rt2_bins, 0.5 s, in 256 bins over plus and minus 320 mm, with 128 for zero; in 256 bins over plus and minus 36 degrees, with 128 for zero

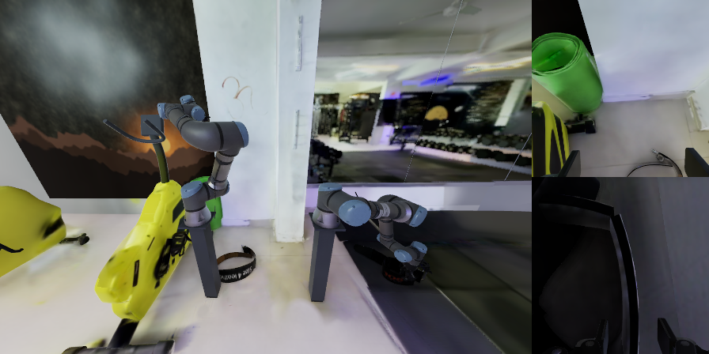R 93 -1052 93, 7 -1 -100, -98 18 -7, 46. L 373 431 1078, 50 -1 -87, -4 -100 -1, 88. Camera -751 -82 1202, 94 5 -34, 5 -100 -2

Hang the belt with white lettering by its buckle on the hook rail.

0 127 128 139 128 128 128 121 128 128 128 128 128 128 0
